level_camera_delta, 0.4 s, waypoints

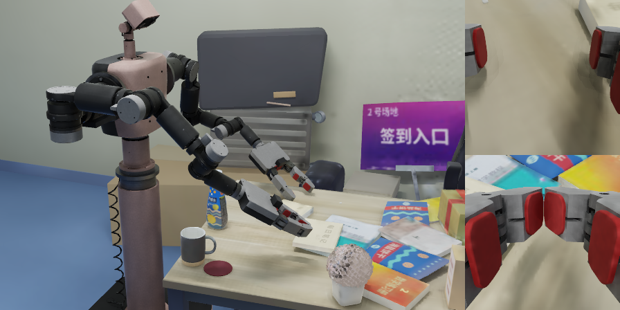R 238 807 1524, 81 56 17, 14 10 -99, 12. L 279 901 2013, 61 54 -58, -72 8 -68, 106. Camera 931, 0 34 94, 100 0 0

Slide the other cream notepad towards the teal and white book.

R500500500500500500499 L499498498500500500501
